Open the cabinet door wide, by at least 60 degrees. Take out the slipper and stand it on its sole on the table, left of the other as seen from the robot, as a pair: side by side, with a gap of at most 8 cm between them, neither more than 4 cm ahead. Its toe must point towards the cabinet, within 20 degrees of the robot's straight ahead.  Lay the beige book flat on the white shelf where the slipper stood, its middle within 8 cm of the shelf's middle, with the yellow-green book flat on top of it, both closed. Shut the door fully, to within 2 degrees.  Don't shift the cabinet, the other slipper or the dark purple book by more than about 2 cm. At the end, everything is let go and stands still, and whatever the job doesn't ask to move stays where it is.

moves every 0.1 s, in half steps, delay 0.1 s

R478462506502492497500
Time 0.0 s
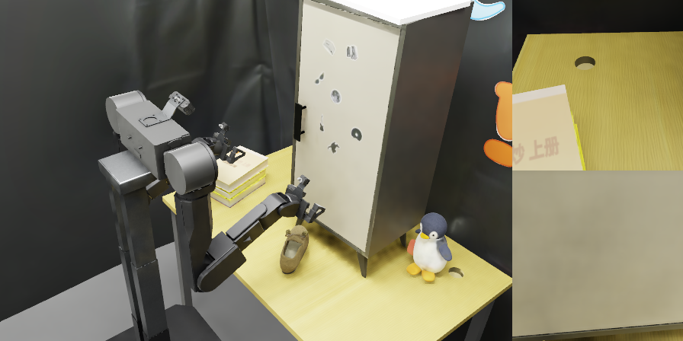C534 R551776606575537555558503419099e464788528 L482779698574537556559502419099e381788638

R457418518504484491500
R445382521509482484500
R442378522509480484500
R445382524509480484500
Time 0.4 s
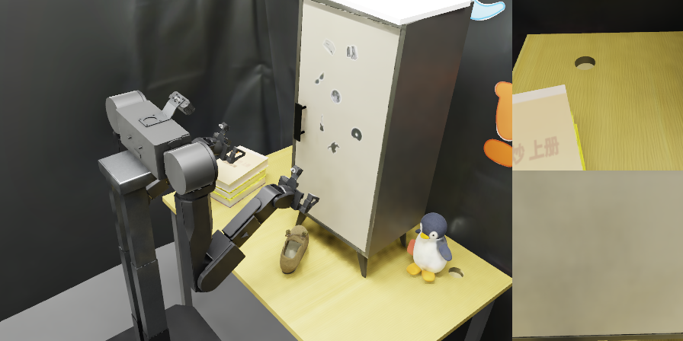C534 R543765608571534561564503424099e464788529 L482779698574537556559502419100e381788638

R450376528510480483500
R454374539511480485493
R460376545511482485493
R467376555512482487486
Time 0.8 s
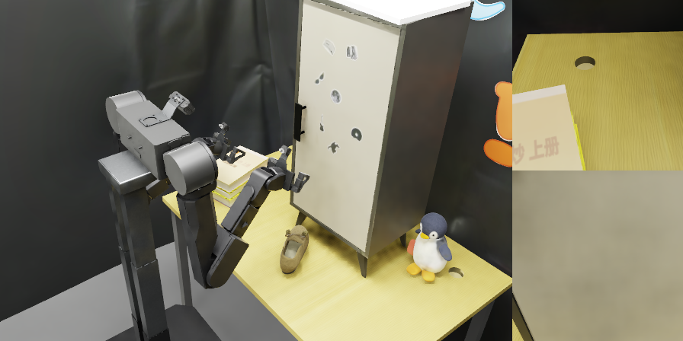C534 R535746613565528570573501432094e472788535 L482779698574537556559502419100e381788638

R468382564513482489490
R472386569513484489483
R474390570511484491489
R483430544508490493494
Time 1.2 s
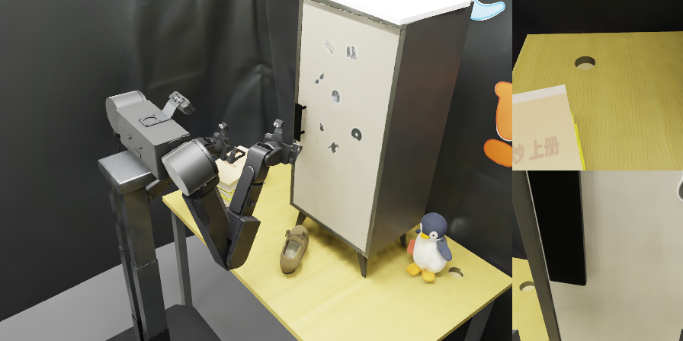C534 R530725625558521578580501440073e485785551 L482779698574537556559502419100e381788638

R494468518504496495500e530486517
R500504503e513496489
R500506503
hold
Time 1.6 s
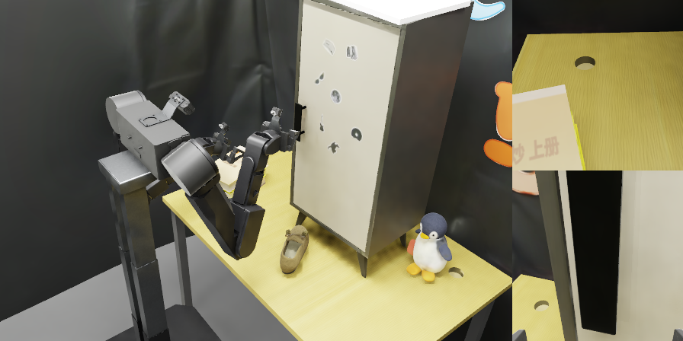C534 R528718629557516581582502442070e490782558 L482779698574537556559502419100e381788638

hold
hold
hold
hold
hold
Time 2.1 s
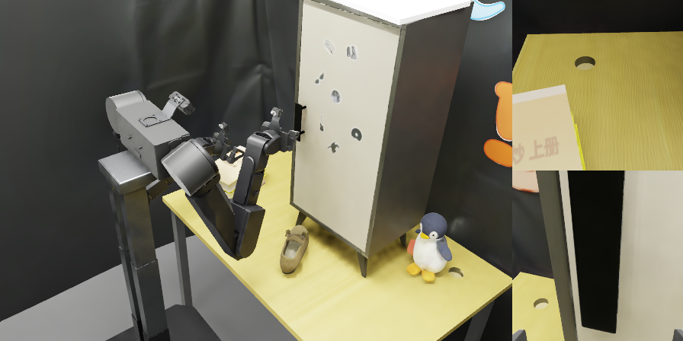C534 R528719629556517581582501443070e490782558 L482779698574537556559502419100e381788638

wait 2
R514504518500500500494
R527508537500500500494
R535512550499500502490
R534506552500498500493e532482514
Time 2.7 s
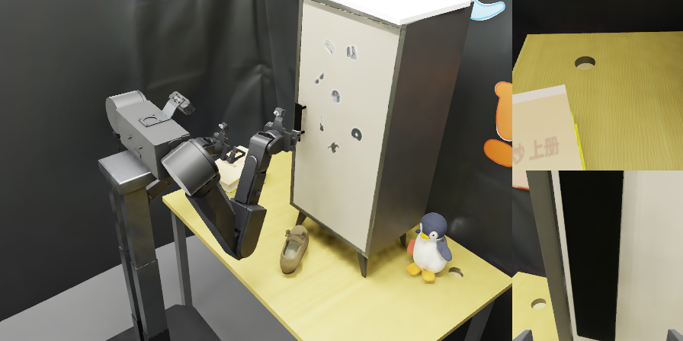C534 R532721633557518580582501442063e491781558 L482779698574537556559502419100e381788638

R531504552500498500490e532482514
R532508551498498499493
R522504531
R507500515
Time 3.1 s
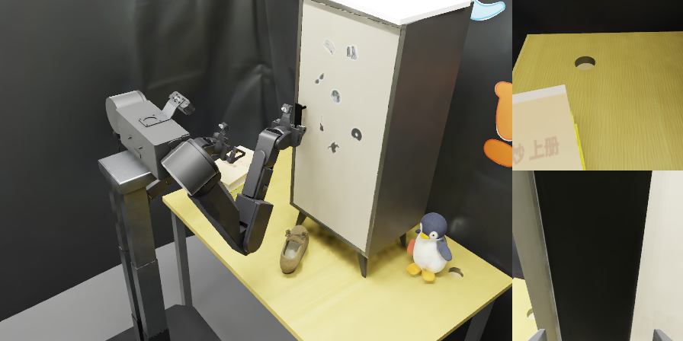C534 R538723642556518581582500443051e496779560 L482779698574537556559502419100e381788638

R496492505503498500460
R498490503503498500460
R498490503503500500474
R502490501503500500482
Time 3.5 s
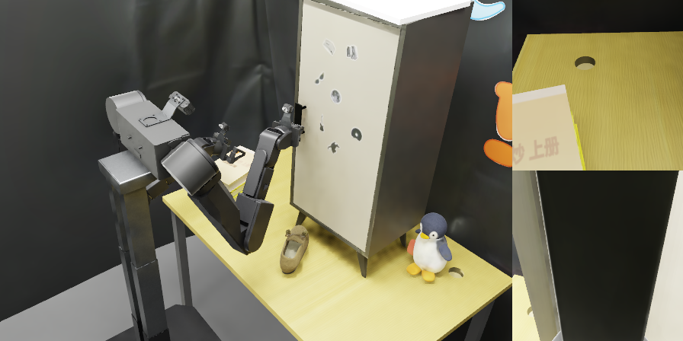C534 R538723643556518581583499444030e496778561 L482779698574537556559502419100e381788638

R500490500503500500481
R500492500503500500481
R483492483503496500490
R467492464503492500490
